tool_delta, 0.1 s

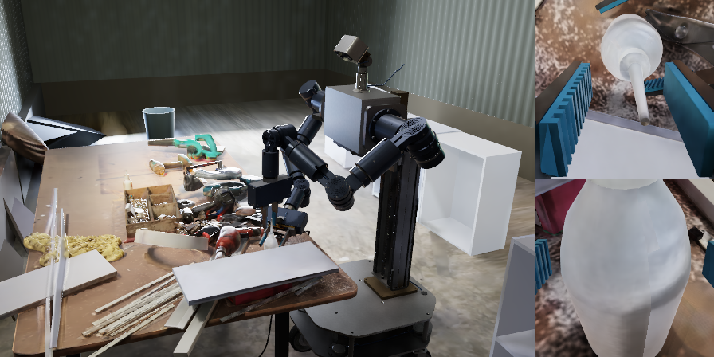R 12 819 1561, -40 42 -81, -90 0 44, 69. L 6 732 1556, -1 100 1, 76 0 65, 34. Camera 881, 0 34 94, 100 0 0

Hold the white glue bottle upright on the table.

R499500501500500500499 L499499503499500501499
